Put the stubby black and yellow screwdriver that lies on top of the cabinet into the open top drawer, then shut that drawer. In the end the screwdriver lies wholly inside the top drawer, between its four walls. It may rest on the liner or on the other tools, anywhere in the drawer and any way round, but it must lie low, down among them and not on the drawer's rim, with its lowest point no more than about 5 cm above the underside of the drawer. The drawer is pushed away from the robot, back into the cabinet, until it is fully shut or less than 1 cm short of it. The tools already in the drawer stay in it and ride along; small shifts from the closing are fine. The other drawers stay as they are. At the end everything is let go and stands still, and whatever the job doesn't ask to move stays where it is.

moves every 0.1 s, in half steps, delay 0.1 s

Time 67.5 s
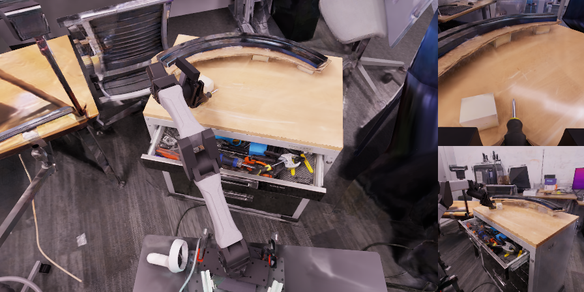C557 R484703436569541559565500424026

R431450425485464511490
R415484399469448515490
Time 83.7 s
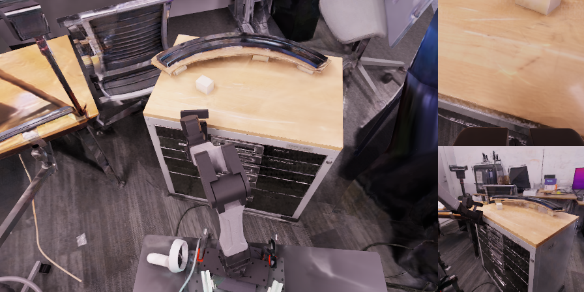C557 R478737409496559580600498506006

R474432414511500505520
R482430423509502504539
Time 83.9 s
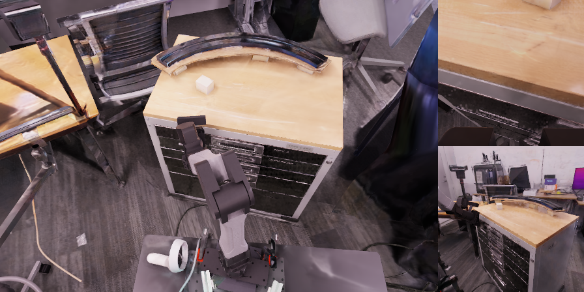C557 R475734402494557582600499508023

R494450424502504501519
R504484434495506496520
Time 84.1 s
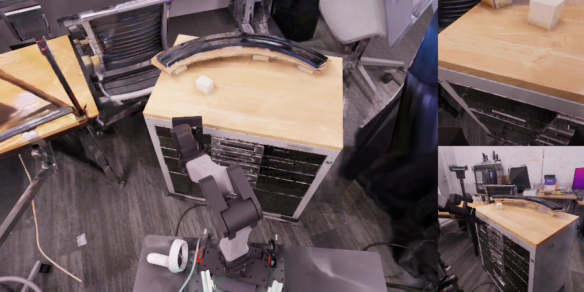C557 R472724398492552585600502509047

R511508441489506495506
R516524457488506493505
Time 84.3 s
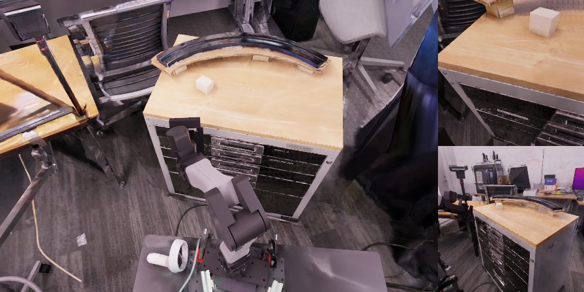C557 R471720394492551586600502508057

R518528471490504493500
R516526482492504494500
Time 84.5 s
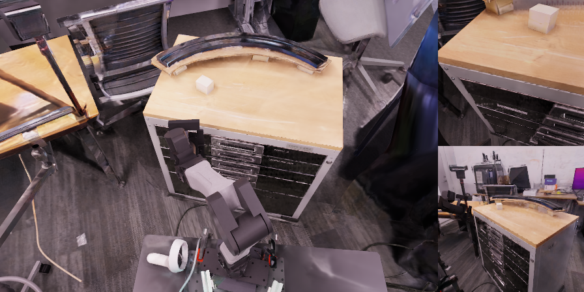C557 R471720391493552585600501507060

R512522484494502495500
R509518487495500496500
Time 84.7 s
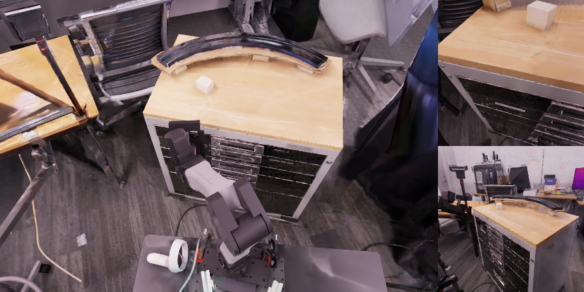C557 R472721391494553584600501506060

R508518489
R507514490
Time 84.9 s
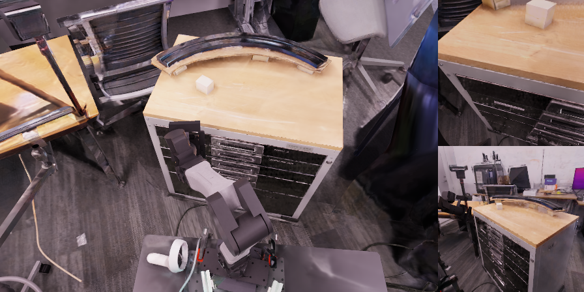C557 R472722390495554584600500506060

R504508495
hold
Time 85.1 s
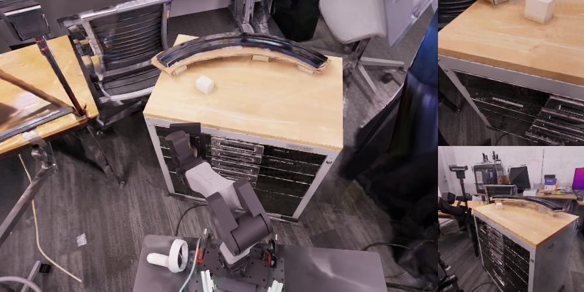C557 R473724389495555583600499506060

hold
hold
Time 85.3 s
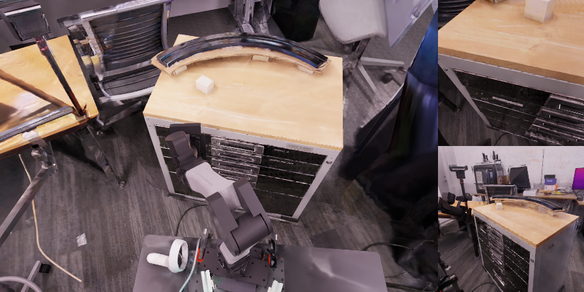C557 R473724389495555583600499506060

hold
hold
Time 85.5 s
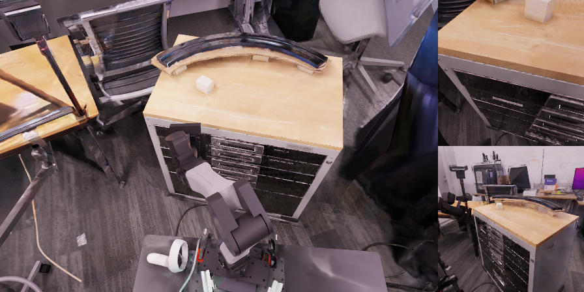C557 R473724389495555583600499506060

hold
hold
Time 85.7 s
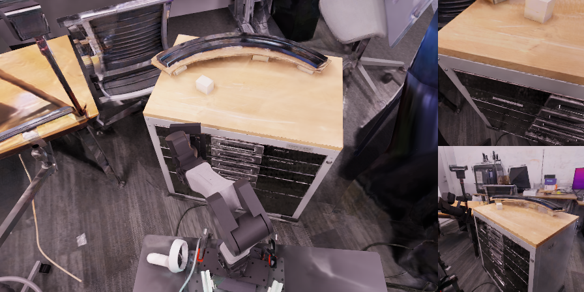C557 R473724389495555583600499506060

hold
hold
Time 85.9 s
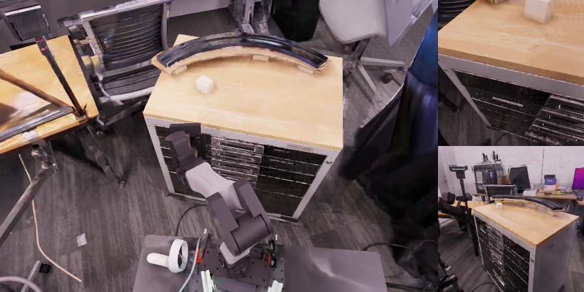C557 R473724389495555583600499506060

hold
hold
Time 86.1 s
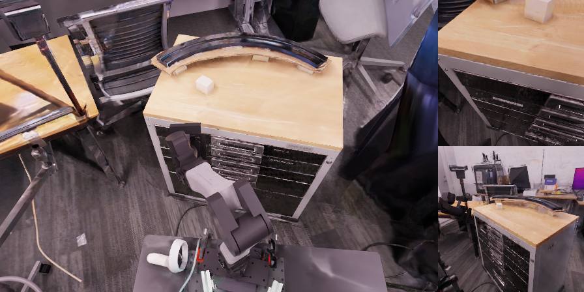C557 R473724389495555583600499506060

hold
hold
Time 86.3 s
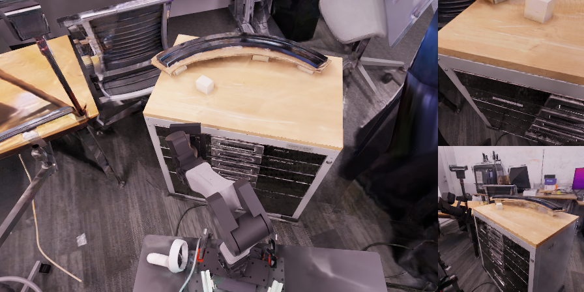C557 R473724389495555583600499506060

done
